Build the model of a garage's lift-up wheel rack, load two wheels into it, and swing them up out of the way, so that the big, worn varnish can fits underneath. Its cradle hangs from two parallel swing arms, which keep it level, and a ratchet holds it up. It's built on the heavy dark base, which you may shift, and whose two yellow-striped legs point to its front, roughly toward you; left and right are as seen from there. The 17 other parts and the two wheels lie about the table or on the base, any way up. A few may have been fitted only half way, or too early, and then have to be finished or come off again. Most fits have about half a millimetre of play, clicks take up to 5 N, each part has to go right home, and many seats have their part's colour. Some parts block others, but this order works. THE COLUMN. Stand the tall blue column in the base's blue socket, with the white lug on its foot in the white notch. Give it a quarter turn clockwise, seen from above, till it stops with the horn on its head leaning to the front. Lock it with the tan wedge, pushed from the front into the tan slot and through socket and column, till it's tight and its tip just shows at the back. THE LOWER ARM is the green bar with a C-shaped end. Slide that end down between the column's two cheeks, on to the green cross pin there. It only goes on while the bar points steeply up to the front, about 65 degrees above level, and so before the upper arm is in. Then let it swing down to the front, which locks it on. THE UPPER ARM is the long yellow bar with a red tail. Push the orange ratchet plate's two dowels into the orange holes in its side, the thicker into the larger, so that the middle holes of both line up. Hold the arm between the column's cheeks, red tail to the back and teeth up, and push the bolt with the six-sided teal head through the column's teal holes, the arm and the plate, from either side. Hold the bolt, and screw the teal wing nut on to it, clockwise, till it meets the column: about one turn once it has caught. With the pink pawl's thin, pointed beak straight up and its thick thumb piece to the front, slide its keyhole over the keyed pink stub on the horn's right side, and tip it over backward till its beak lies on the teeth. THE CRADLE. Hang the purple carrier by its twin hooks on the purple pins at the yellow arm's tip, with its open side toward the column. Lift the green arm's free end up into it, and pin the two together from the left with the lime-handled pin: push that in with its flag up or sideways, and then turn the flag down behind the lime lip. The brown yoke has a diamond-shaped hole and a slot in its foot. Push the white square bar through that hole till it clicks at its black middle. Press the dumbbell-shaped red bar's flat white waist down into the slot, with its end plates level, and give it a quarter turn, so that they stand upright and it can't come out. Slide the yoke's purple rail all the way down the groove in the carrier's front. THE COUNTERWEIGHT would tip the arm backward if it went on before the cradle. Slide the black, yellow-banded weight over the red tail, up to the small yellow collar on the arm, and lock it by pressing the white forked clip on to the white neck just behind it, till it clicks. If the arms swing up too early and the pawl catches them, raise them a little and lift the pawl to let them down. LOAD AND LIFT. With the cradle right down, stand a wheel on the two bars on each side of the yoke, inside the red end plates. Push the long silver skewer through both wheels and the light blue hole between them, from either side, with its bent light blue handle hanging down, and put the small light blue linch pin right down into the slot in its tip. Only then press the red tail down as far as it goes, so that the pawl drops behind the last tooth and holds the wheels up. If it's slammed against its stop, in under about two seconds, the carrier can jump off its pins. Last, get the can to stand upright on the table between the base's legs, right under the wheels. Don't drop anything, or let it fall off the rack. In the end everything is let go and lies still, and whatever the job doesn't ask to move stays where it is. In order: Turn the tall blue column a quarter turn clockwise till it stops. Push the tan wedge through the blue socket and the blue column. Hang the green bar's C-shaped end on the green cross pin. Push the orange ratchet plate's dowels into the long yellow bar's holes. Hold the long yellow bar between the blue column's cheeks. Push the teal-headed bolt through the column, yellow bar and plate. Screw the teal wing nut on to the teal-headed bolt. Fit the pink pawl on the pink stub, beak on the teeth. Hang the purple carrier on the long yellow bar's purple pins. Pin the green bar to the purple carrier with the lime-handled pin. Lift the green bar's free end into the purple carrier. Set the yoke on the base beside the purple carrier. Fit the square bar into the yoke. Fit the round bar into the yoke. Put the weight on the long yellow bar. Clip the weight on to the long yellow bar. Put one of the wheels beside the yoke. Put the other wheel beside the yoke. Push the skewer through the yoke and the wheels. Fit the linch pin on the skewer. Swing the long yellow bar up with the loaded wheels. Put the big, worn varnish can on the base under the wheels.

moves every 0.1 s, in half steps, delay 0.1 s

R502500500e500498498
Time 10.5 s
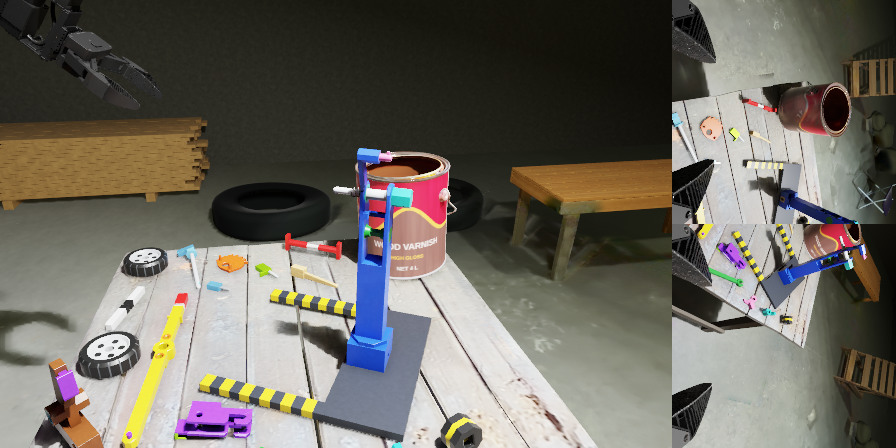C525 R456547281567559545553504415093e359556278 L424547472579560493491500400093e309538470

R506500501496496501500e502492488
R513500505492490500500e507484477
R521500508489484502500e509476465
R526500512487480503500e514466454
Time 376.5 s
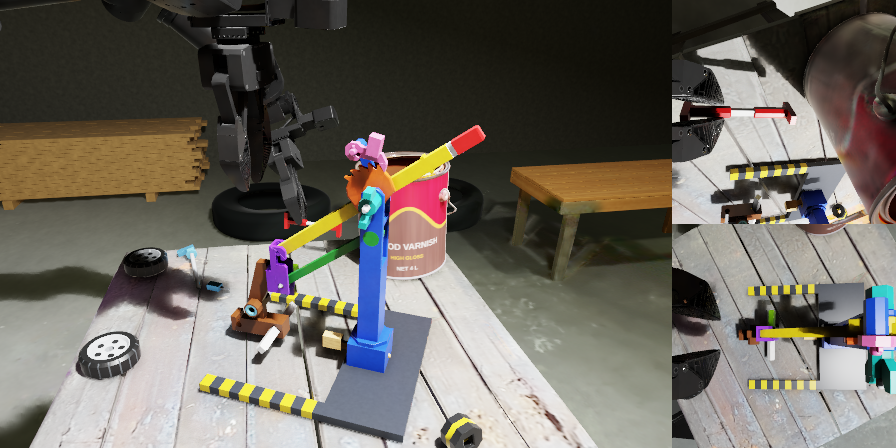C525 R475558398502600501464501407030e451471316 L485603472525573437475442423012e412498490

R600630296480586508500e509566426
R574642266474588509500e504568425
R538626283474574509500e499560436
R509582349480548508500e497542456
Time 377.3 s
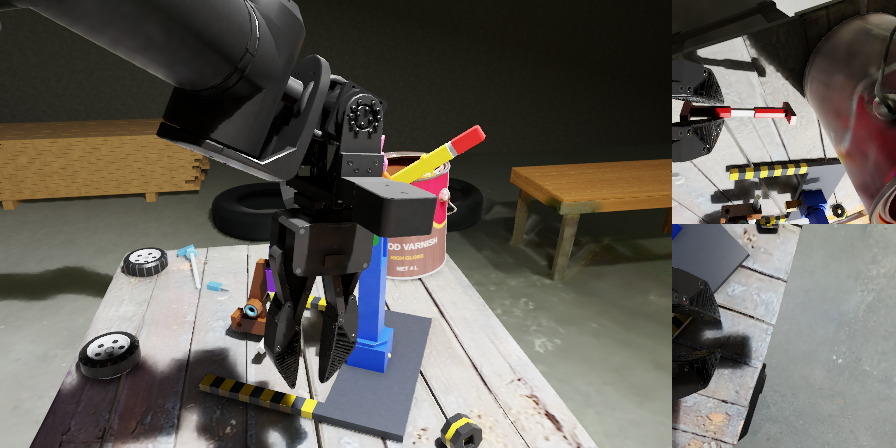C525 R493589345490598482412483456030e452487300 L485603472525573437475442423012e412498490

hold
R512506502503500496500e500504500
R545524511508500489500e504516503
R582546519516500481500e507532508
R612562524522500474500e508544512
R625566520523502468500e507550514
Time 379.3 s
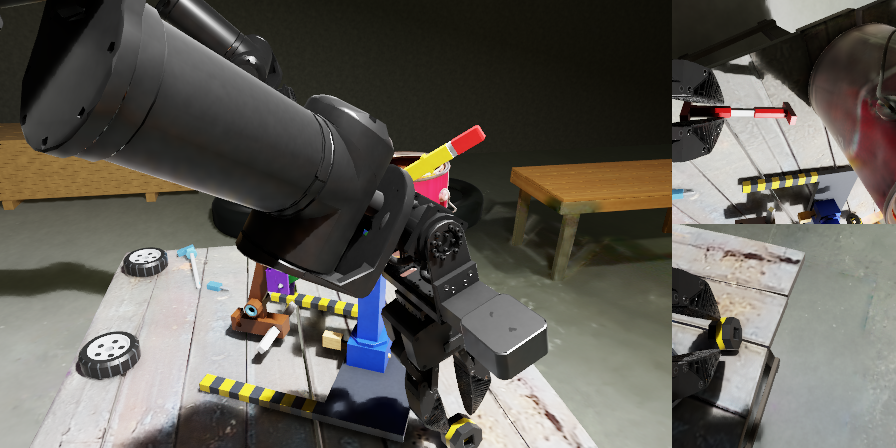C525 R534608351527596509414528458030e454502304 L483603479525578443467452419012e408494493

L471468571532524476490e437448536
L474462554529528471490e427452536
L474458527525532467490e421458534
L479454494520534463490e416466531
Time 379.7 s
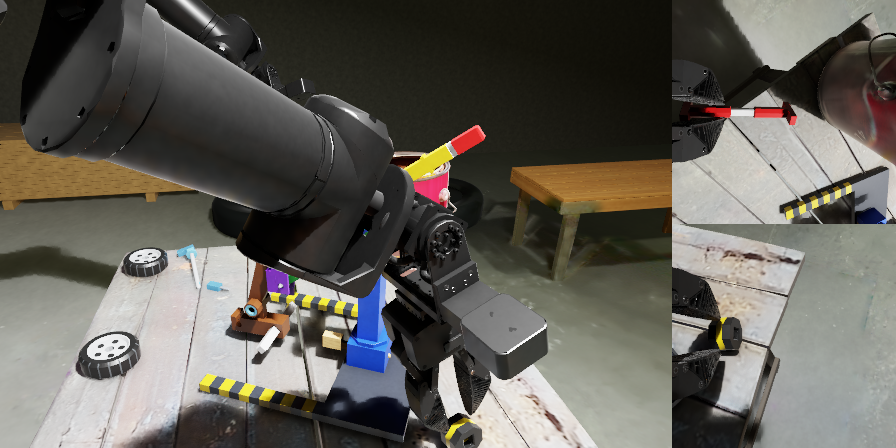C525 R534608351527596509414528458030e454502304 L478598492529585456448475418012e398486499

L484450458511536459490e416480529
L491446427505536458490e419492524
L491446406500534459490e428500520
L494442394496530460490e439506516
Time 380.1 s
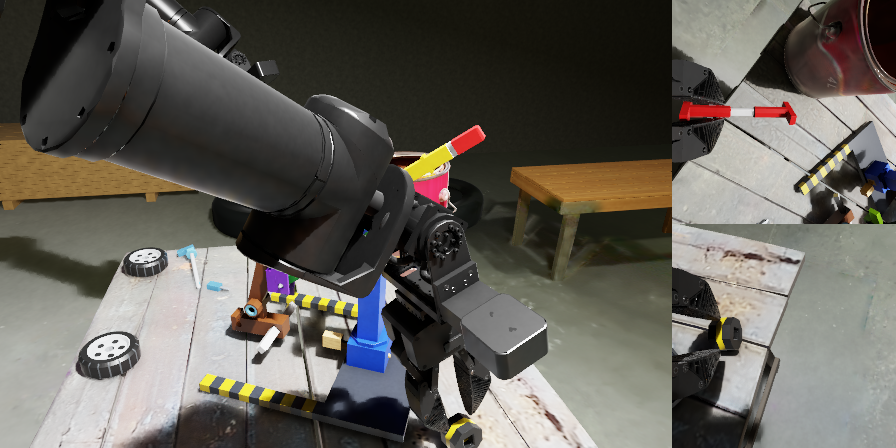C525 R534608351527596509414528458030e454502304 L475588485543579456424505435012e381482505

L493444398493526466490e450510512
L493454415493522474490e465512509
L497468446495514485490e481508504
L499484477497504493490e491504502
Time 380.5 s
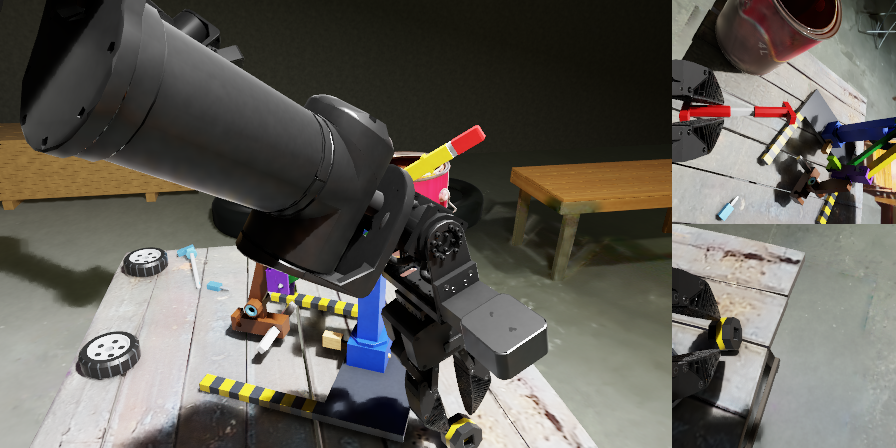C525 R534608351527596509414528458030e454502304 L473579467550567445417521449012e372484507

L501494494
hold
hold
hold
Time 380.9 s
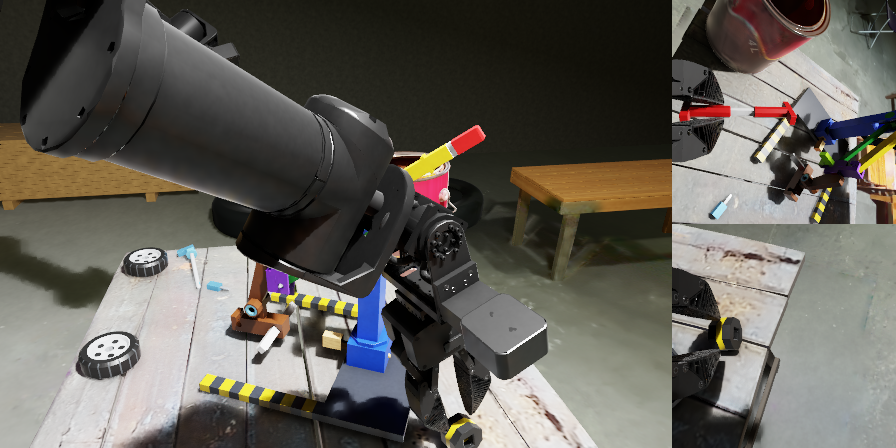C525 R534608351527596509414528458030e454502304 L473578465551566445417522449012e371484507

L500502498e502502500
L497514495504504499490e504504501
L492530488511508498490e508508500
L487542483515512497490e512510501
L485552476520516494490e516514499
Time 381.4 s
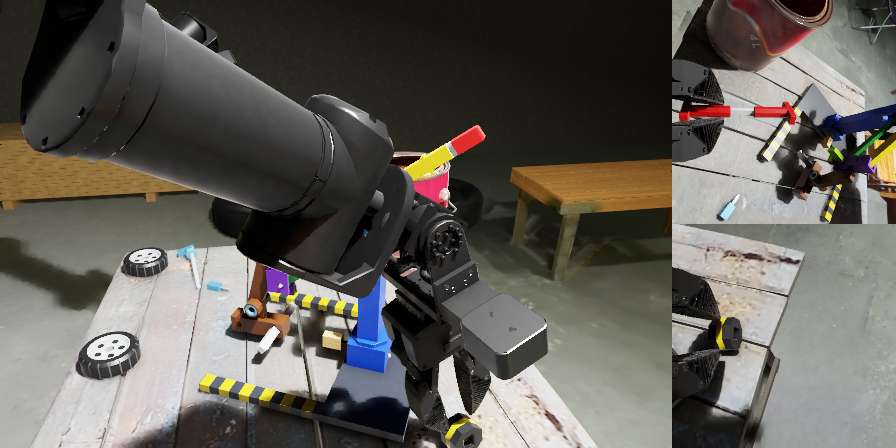C525 R534608351527596509414528458030e454502304 L473581465550568446416525452012e372485507

L483560472522518490490e518518500
L481562463523520488490e520520500
L483560455524524485490e521524498
L484554448523528480490e521528498
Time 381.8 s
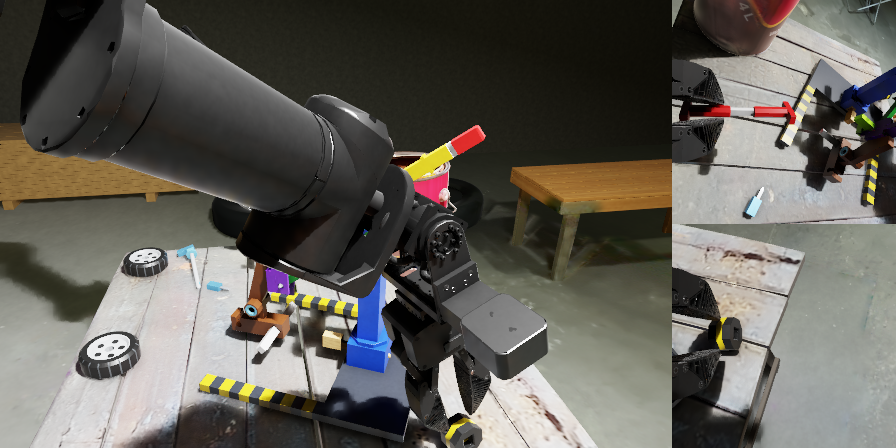C525 R534608351527596509414528458030e454502304 L469594460549573452413540471012e375489507

L487546438519528477490e521530498
L486536432516528475490e519532498
L488524422512530470490e517534497
L489514416509530467490e515536497
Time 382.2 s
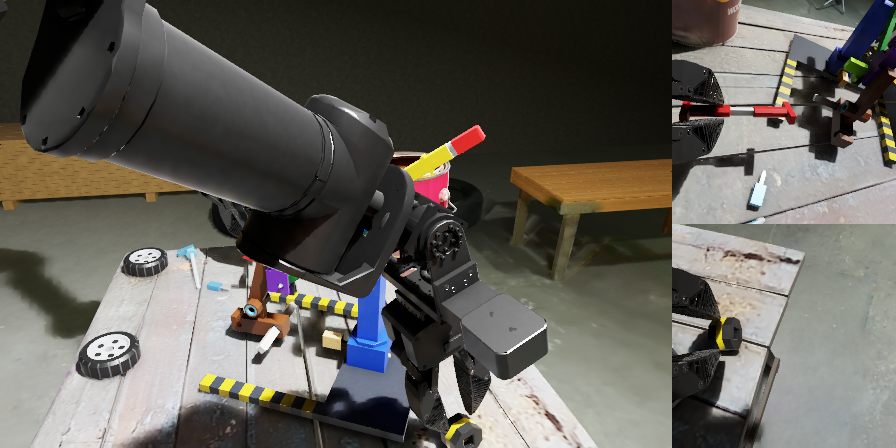C525 R534608351527596509414528458030e454502304 L468601450552571453417556492012e379494507

L486504411503528468490e511536496
L484494413499528467490e509536498
L481486416498524469490e505532497
L482480423496520471490e503528496
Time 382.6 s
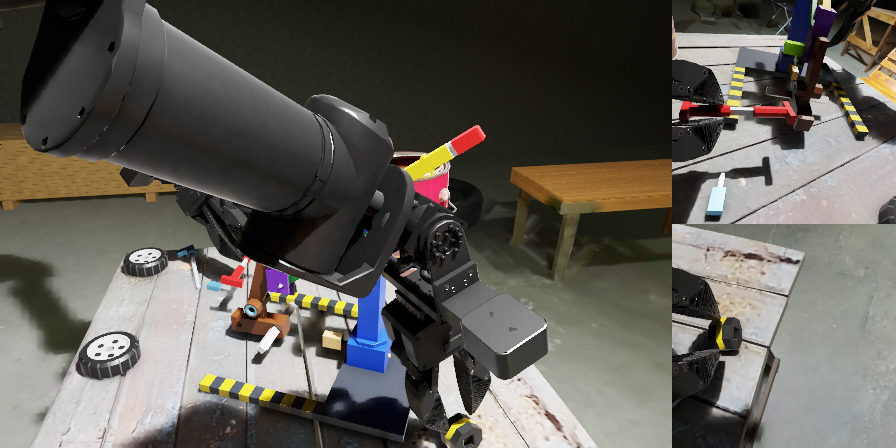C525 R534608351527596509414528458030e454502304 L465602432559558443437577512012e381502507

L481476426493518474490e503526496
L483480443494516480490e500522498
L487482456495512485490e500516498
L493488474498506491490e500508498
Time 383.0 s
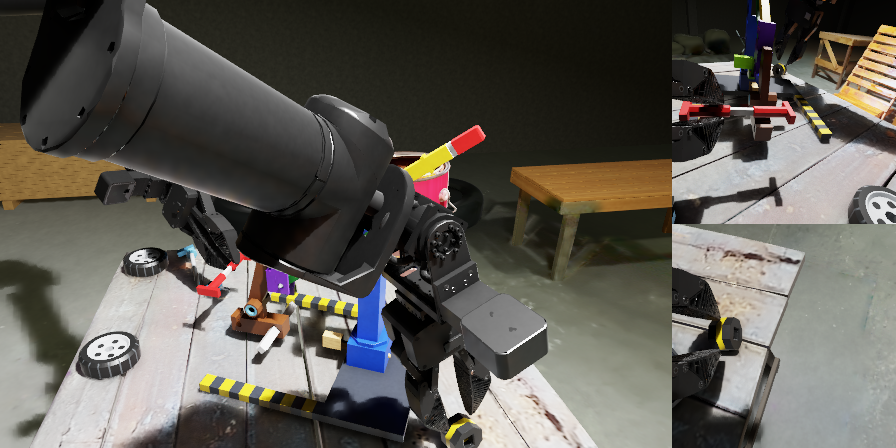C525 R534608351527596509414528458030e454502304 L462597419561545434453587517012e381506506

L494496489e500504500
L499498496
hold
hold
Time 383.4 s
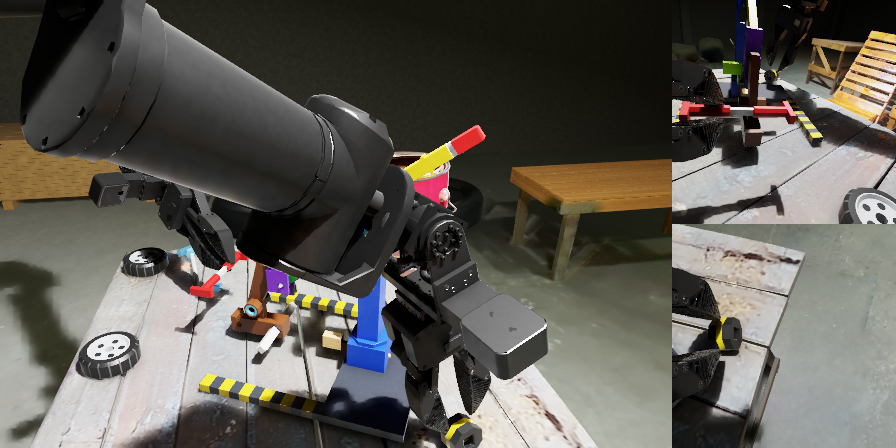C525 R534608351527596509414528458030e454502304 L461596417561543433456588517012e382507506

hold
L510506490e522502492
L531522468e570504476
L544534446e607508457
L533532448e591508458
L512520472e544504477
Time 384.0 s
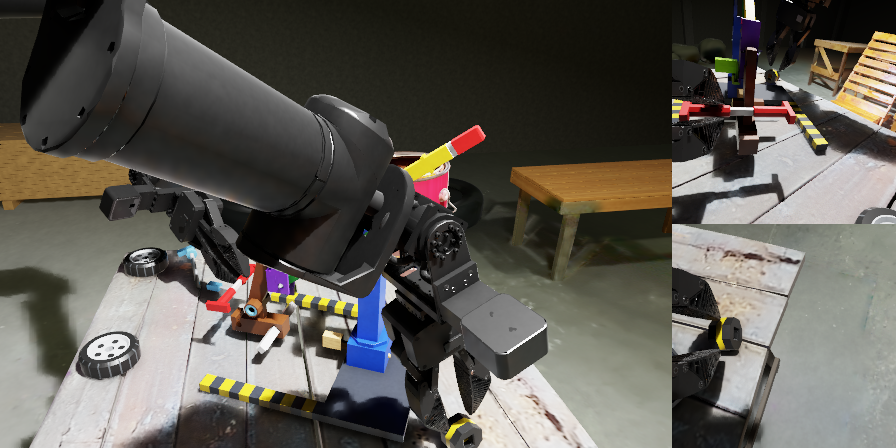C525 R534608351527596509414528458030e454502304 L468600411561542433456588516012e393508502

L501508494
L498504502
hold
hold
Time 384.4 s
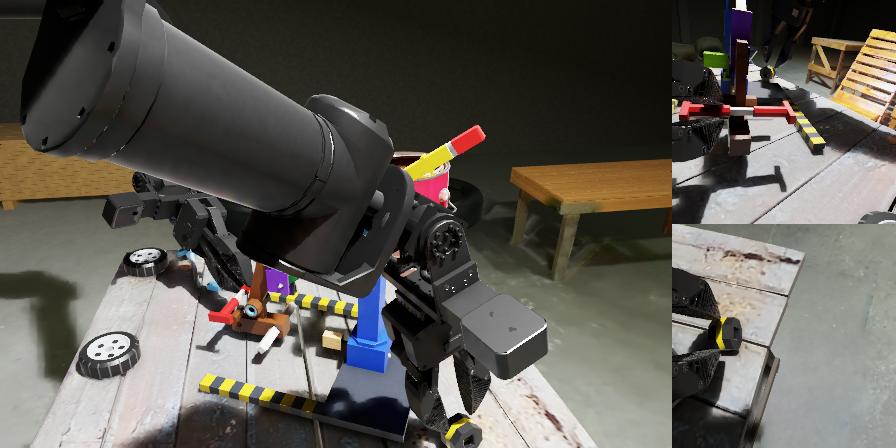C525 R534608351527596509414528458030e454502304 L469601408561543433456588517012e398508499

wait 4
L500510500e507506495
L502530498500502502490e517514489
L500538498e517518485
L502522498e510512492
L500504498
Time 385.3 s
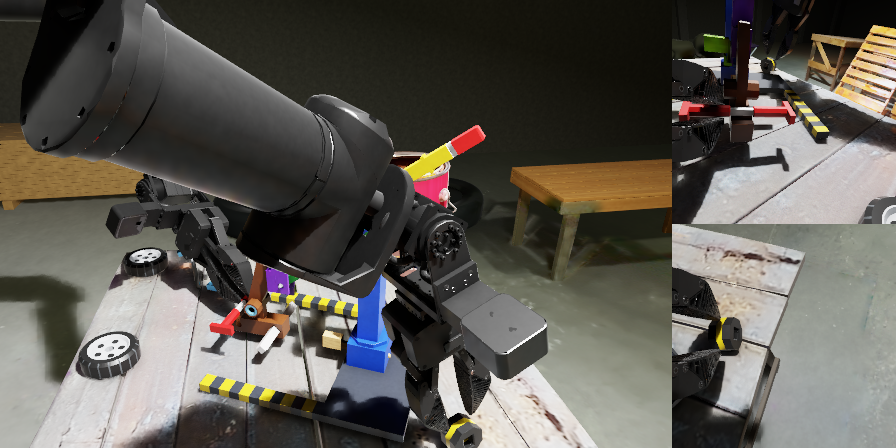C525 R534608351527596509414528458030e454502304 L469606409560544433455588517012e400510498

hold
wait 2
L502500498
L502502498
L502504498
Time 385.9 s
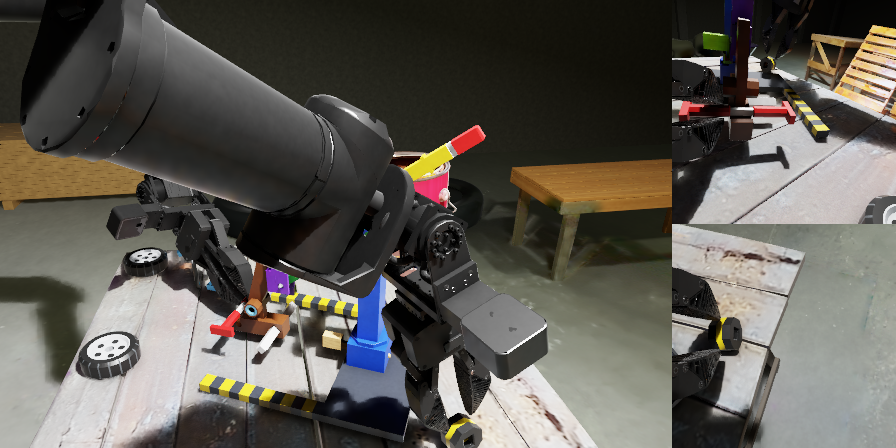C525 R534608351527596509414528458030e454502304 L469607408560544433455588517012e400511497

L500506498
L500508498
L500508498
L500506498
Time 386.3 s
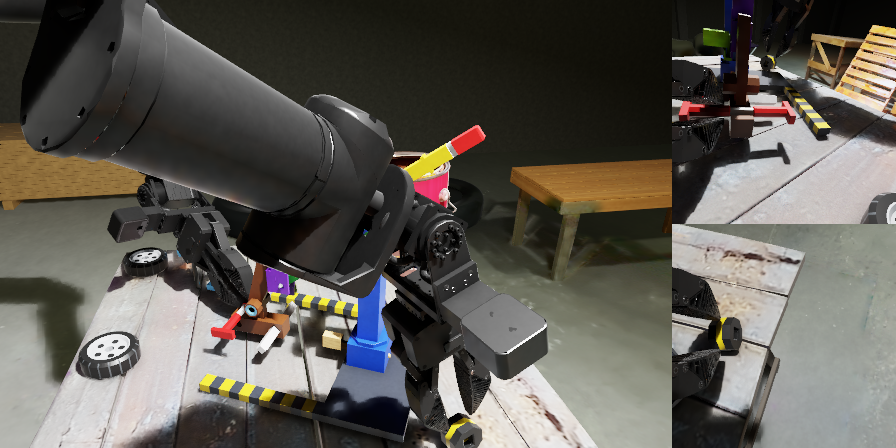C525 R534608351527596509414528458030e454502304 L470608408560544433455588517012e401511497

L500506500
L500508500
L500508498
L500506498
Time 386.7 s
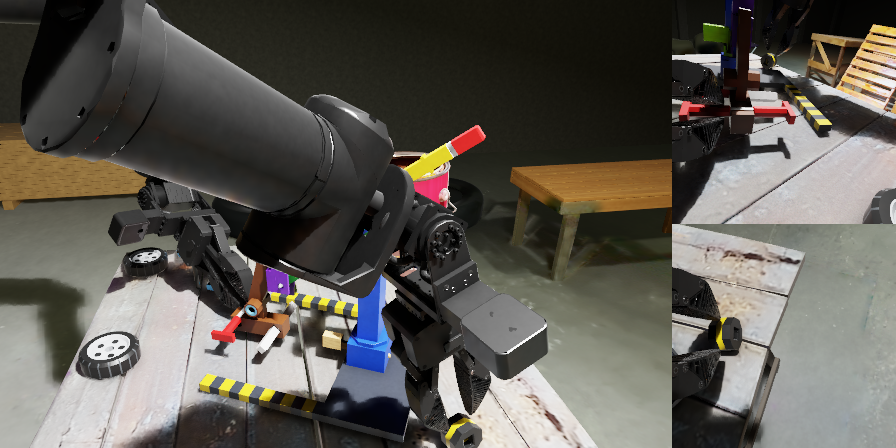C525 R534608351527596509414528458030e454502304 L470609409560544433455588517012e401512496

L500506498
L500508498
L500508498
L500506500
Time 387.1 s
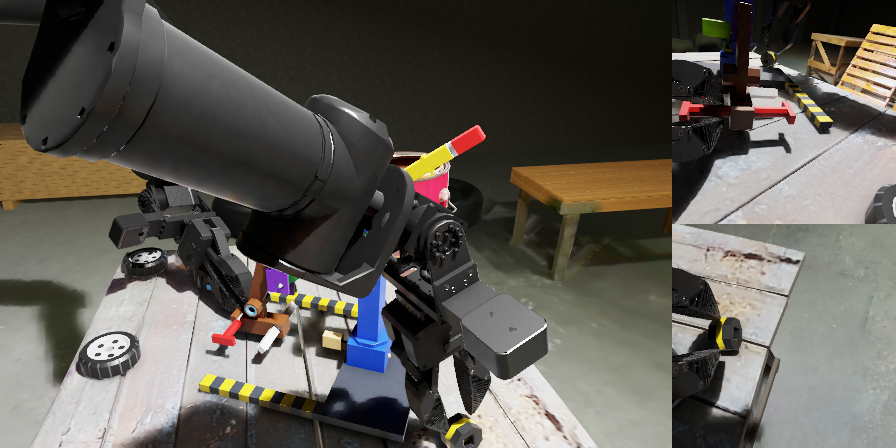C525 R534608351527596509414528458030e454502304 L470611408560544433455588517012e402513496

L502506500
L500504498
hold
hold
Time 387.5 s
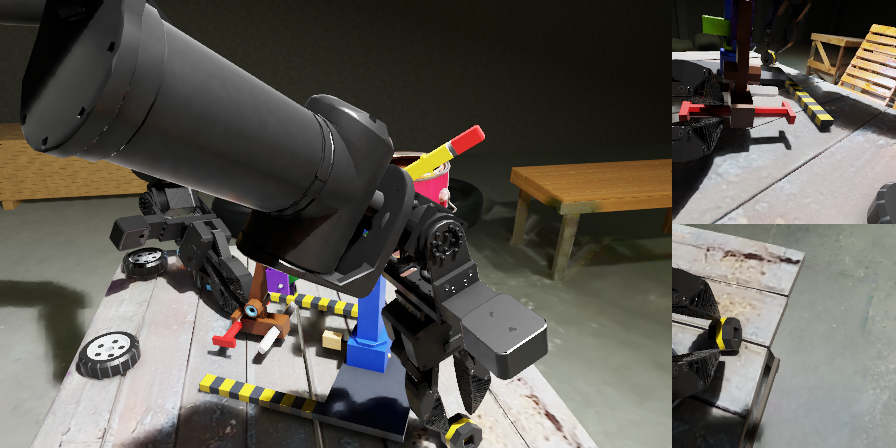C525 R534608351527596509414528458030e454502304 L470611408560543432455588517012e403514495

hold
L500504500505500515490
L500504500510500531490
L500498500513500535490
L500498502513500533490
L500498500511500533490
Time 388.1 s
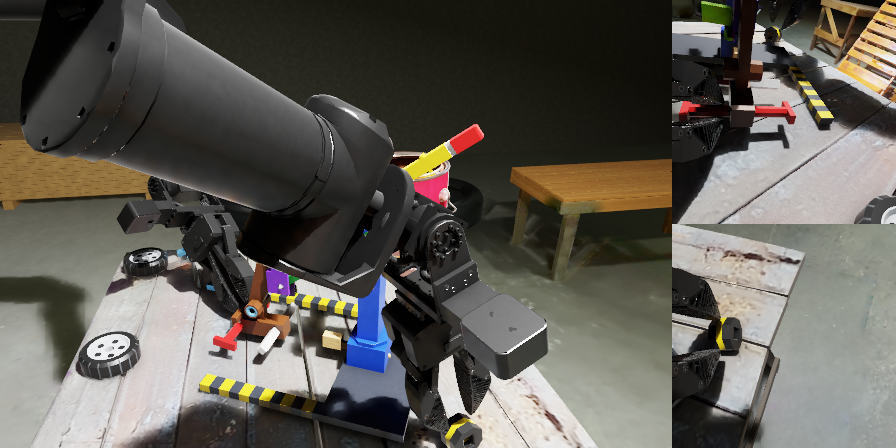C525 R534608351527596509414528458030e454502304 L470612408551557436441578521012e404509496

L500498500511500533490
L500498500513502533490
L500498502513502533490
L502498502513500533490
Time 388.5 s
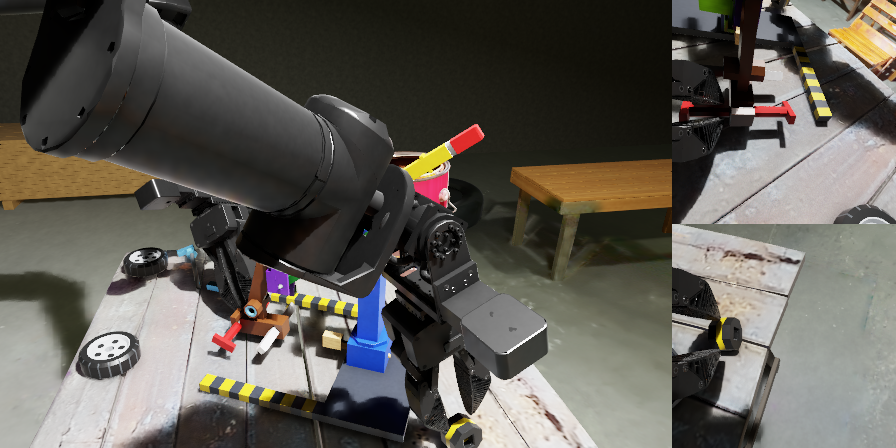C525 R534608351527596509414528458030e454502304 L469612408535573441423559526012e407503494

L502500500513500535490
L502500500513500535490
L502500502511500533490
L504500503511500533490
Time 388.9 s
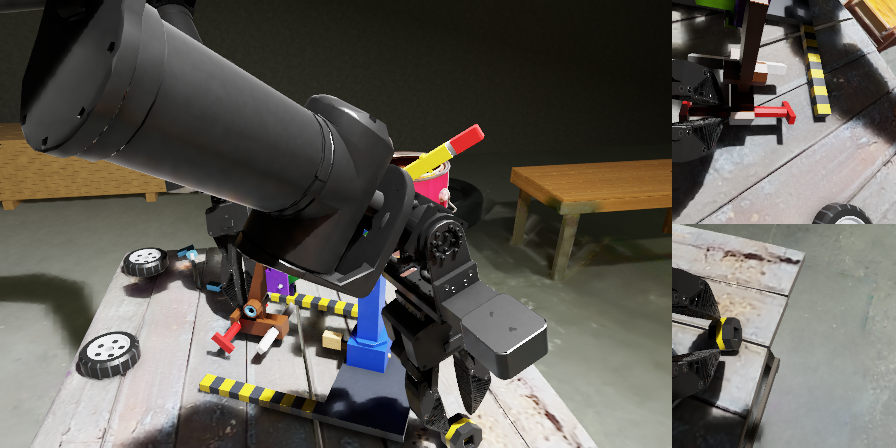C525 R534608351527596509414528458030e454502304 L469612408512585449410531530012e415499487

L504500503513502533490
L504500501513502533490
L502502500513500533490
L504502501513498533490
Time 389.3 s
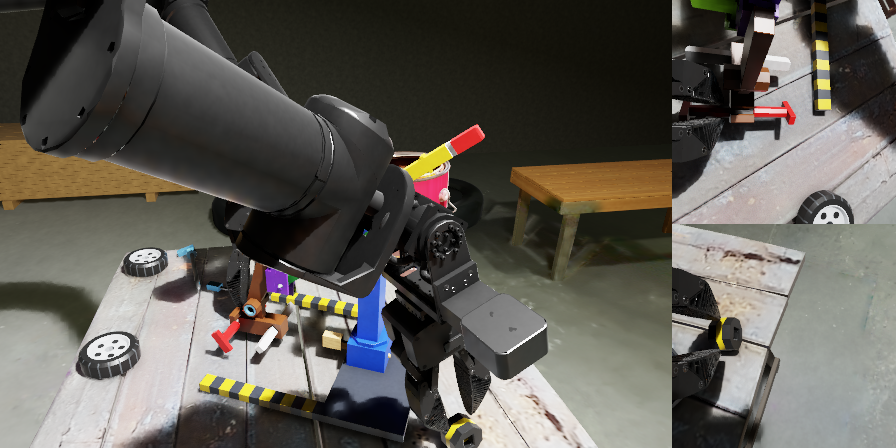C525 R534608351527596509414528458030e454502304 L468612409490589456405505532012e422499479

L504502501513500533490
L504502501511500533490
L504502499511498533490
L504504499513498533490
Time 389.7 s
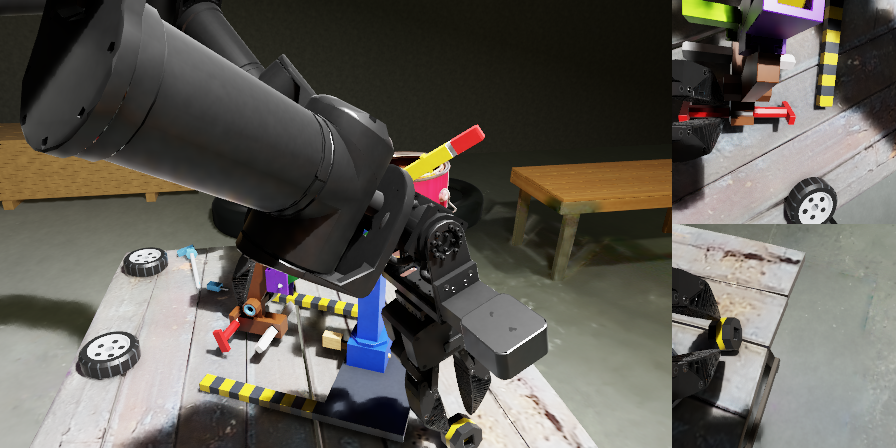C525 R534608351527596509414528458030e454502304 L468612409467587464408478531012e429503467

L504504499513500533490
L505504497506500520490
L507504497
hold
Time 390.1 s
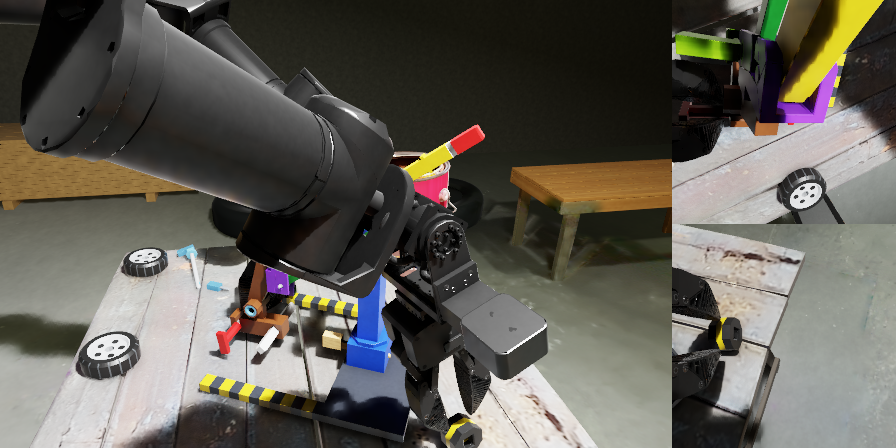C525 R534608351527596509414528458030e454502304 L468612409452582469413460529012e433510456

hold
L498500500500500500514
L498500500500500500511
L500500500500500500509
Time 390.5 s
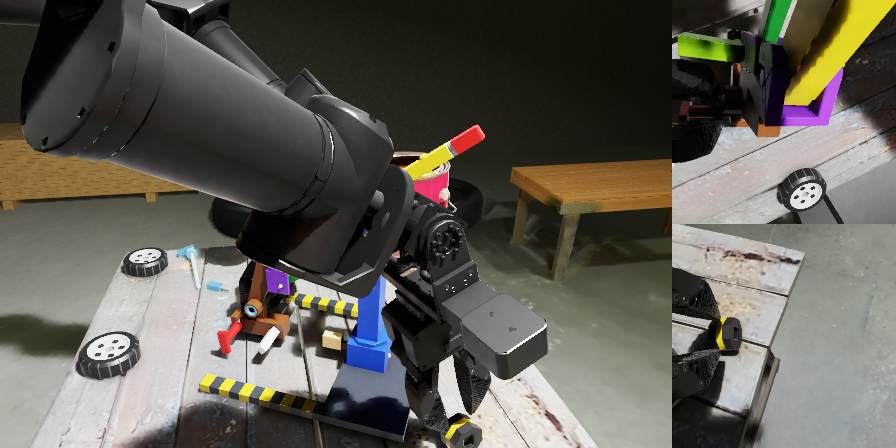C525 R534608351527596509414528458030e454502304 L468612409452582469413460529016e433510456

hold
hold
hold
hold
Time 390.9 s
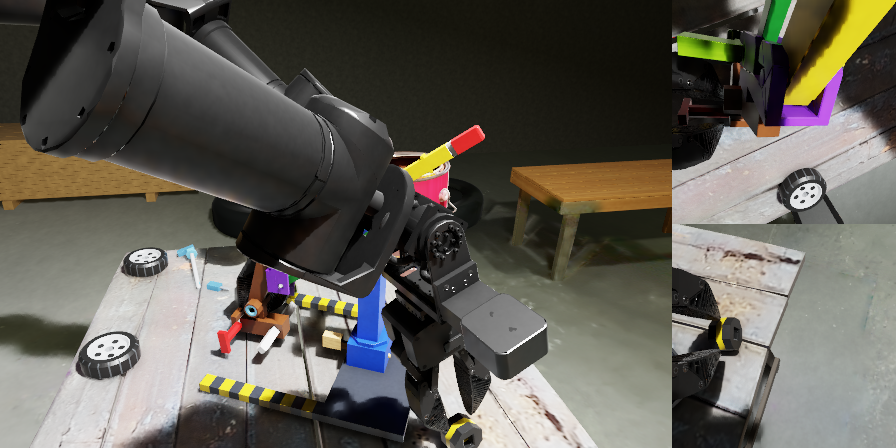C525 R534608351527596509414528458030e454502304 L468612409452582469413460529022e433509456

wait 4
L516474510e502490500
L543428528e504472501
L557410530e504466501
L539444516e502478500
L511484504
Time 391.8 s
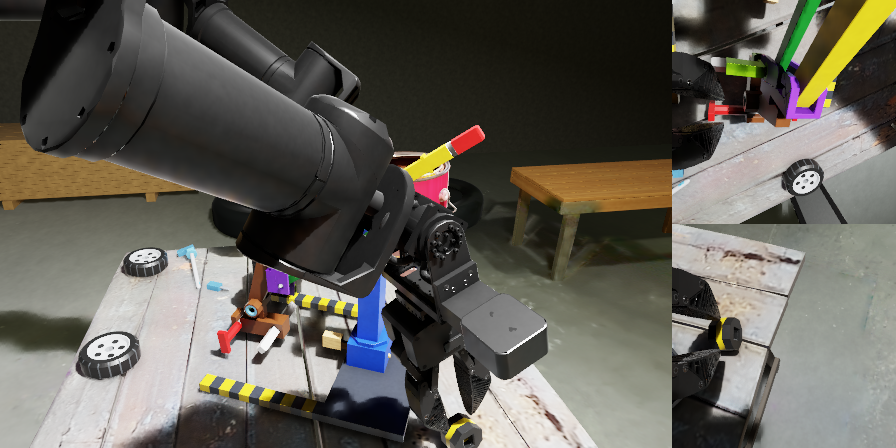C525 R534608351527596509414528458030e454502304 L474602413451582469413459529022e434506456

hold
hold
hold
R504508503500498498528
R505516503501498496528
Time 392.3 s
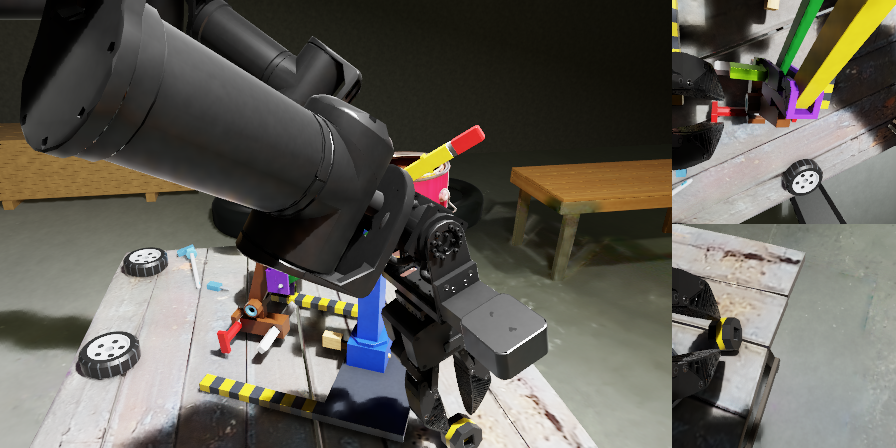C525 R534608351527596509414529458032e454503304 L475600413452582469413460529022e434505456

R504520501500498498522
R500512500500498500508
R504510499500500498500
R504512501
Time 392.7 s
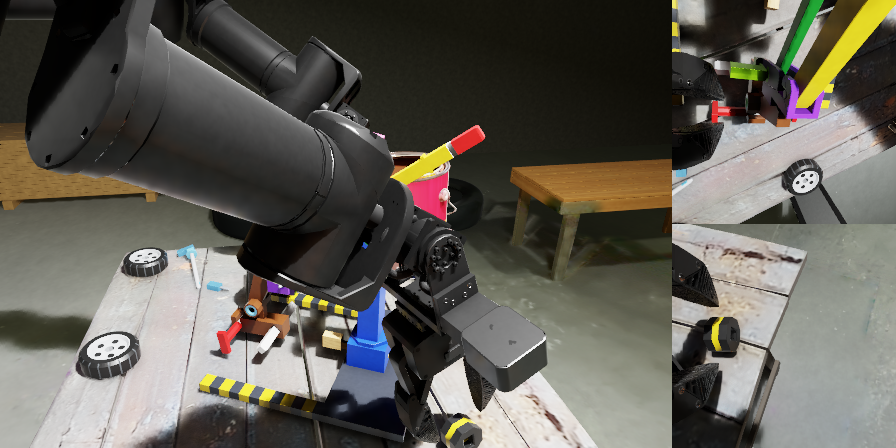C525 R535610352529595510415530457057e454504304 L475600413452582469413460529022e434505456

R502514500498498498500
R504512503
R504510501500500498500
R502510500
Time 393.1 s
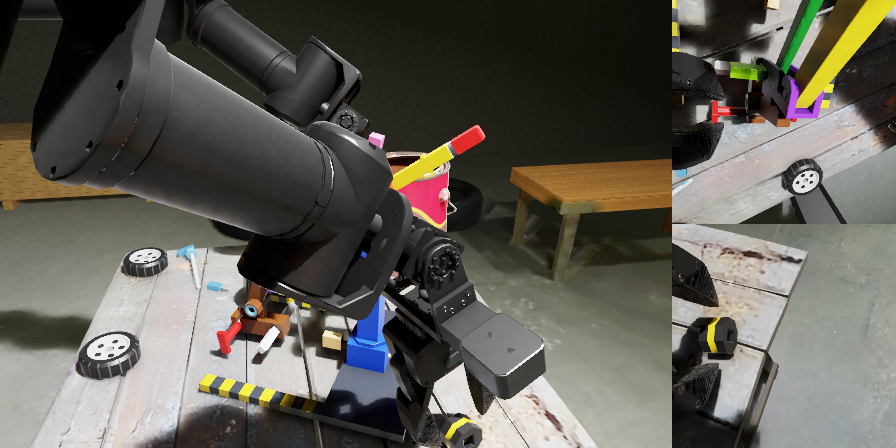C525 R536613352530595510416532457057e454506305 L475600413452582469413460529022e434505456

R502508500e502496509
R502508500e502496511
R504504499
R507502497
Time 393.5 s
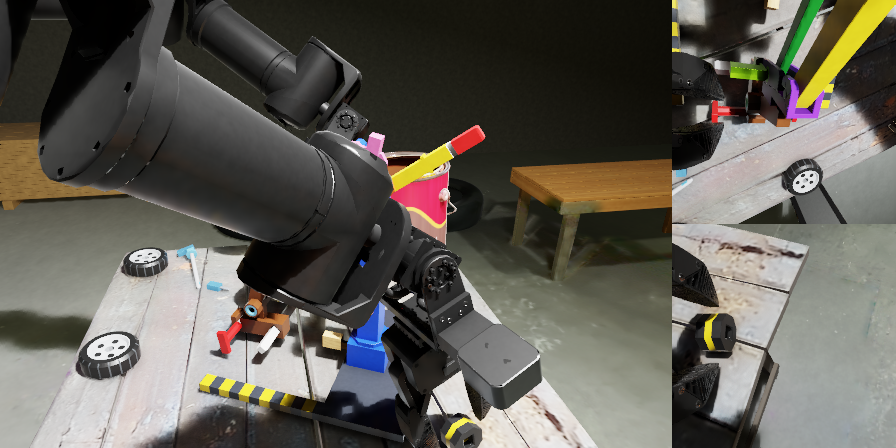C525 R536615352530595510416532457057e454506307 L475600413452582469413460529022e434505456

R504504501
R500506500
R500506502
R502506500
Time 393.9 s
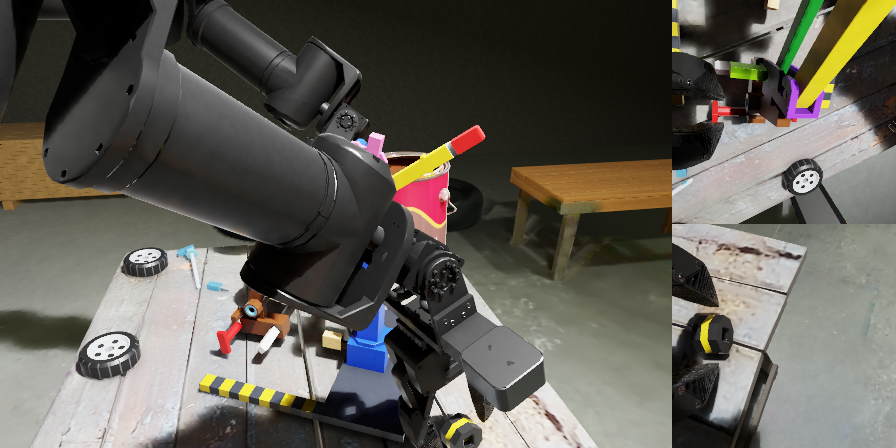C525 R536615352531595510416532457057e454507307 L475600413452582469413460529022e434505456

R502506502
R502506500
R502504500
R502504500
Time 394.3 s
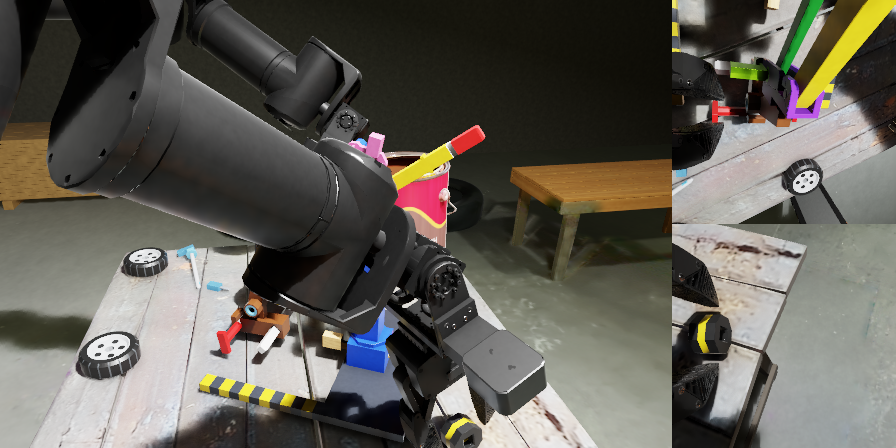C525 R537616352531595510416532457057e454508308 L475600413452582469413460529022e434505456

R502506502
R502506502
R502506502
hold
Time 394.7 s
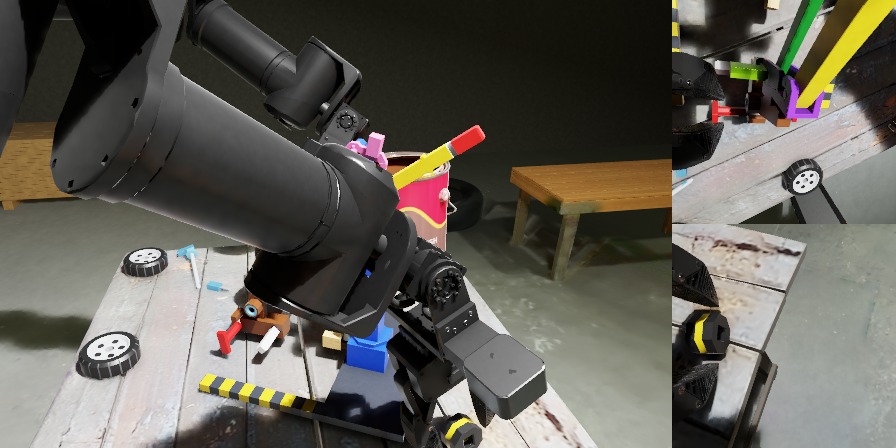C525 R537617352530595510416532457057e454508309 L475600413452582469413460529022e434505456

hold
hold
hold
hold
R500500500500498500460
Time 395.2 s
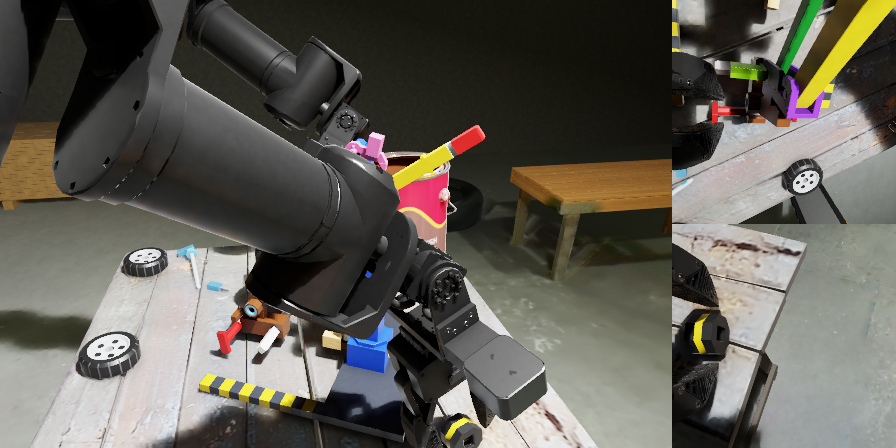C525 R537617352531595510416532457057e454509309 L475600413452582469413460529022e434505456

R500500500500498500460
R500500498500500500460
R500500498500500500462
R500500498500500500462
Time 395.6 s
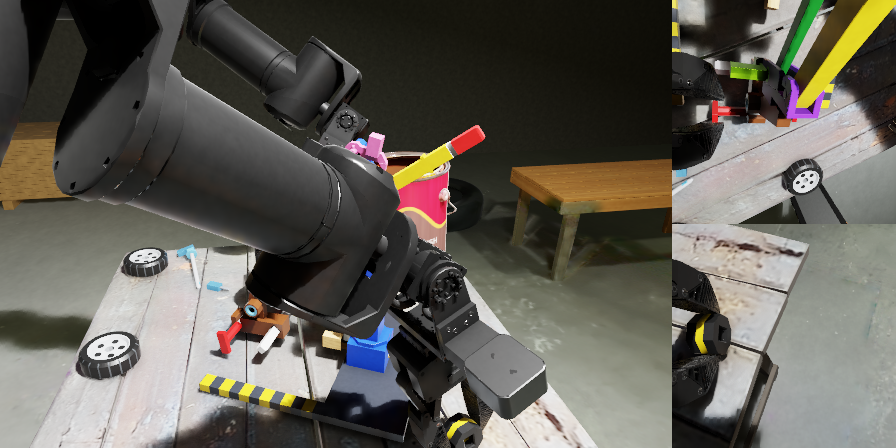C525 R537617353530595511416532456039e454509309 L475600413452582469413460529022e434505456

R500500498500500500461
R500488498
R500476498
R502440500
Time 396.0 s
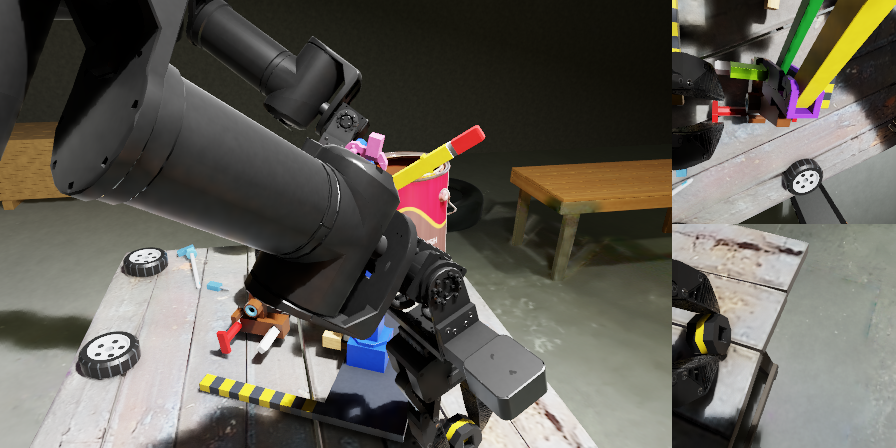C525 R537617352530595510416532456039e454508308 L475600413452582469413460529022e434505456

R505412503
R507434506
R505470505
R497496505
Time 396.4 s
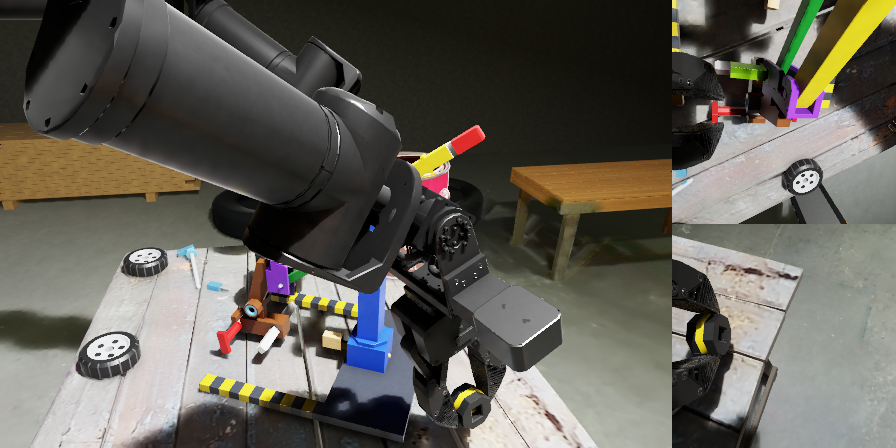C525 R537606352531595510416532456039e454501305 L475600413452582469413460529022e434505456

R500496502
R502496502
R502496502
R502496502
R502496502
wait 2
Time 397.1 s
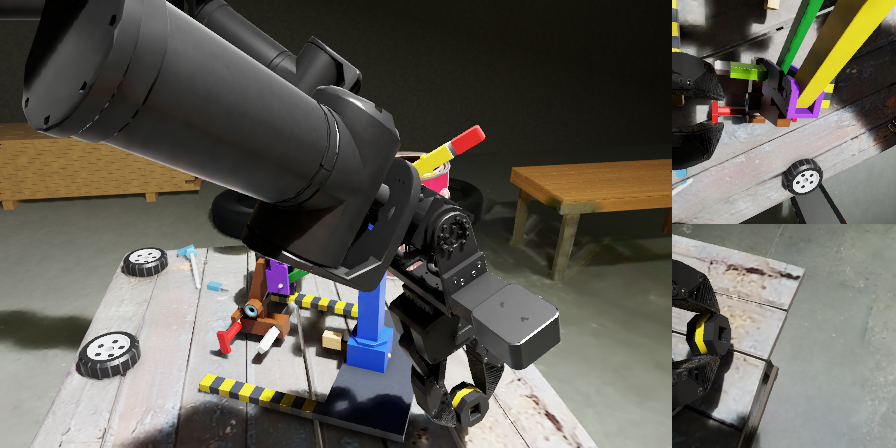C525 R537605352530595510416532456039e454500305 L475600413452582469413460529022e434505456

hold
R506486501498498498490e500490502
R518452502495488493490e502464502
R533406499488476487490e498428502
R544366485483468482490e492400500
R544344466478466479490e482382496
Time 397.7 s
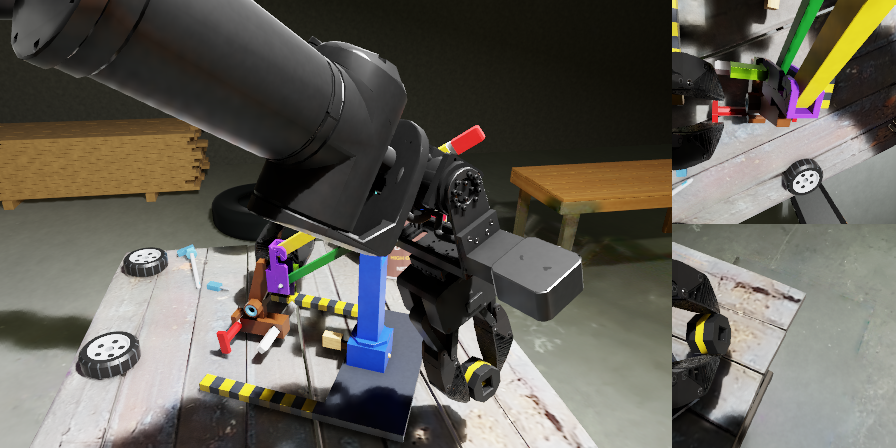C525 R540594353534594510423533445039e453491305 L475600413452582469413460529022e434505456

R536342444475470481490e471380494
R522356435475476484490e465392493
R513382437478484487490e465414493
R505424456485492493490e475446495
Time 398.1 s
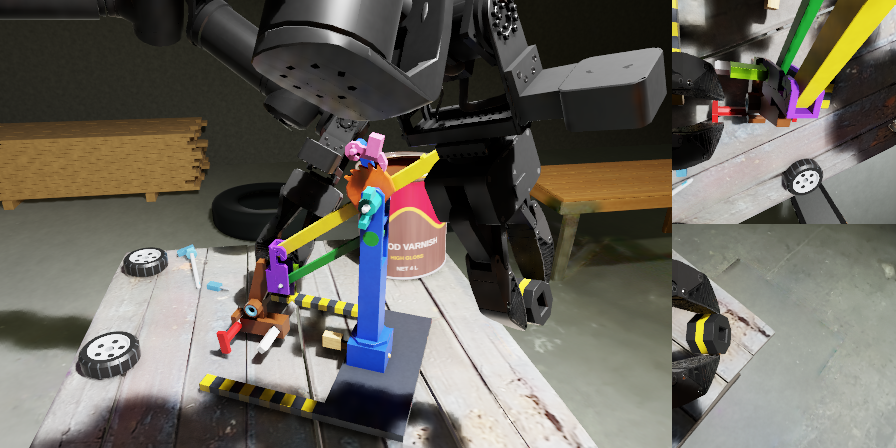C525 R546565343543590504440531427039e449471304 L475600413452582469413460529022e434505456

R501470478495496497490e488476499
R499496494
R498504498
hold
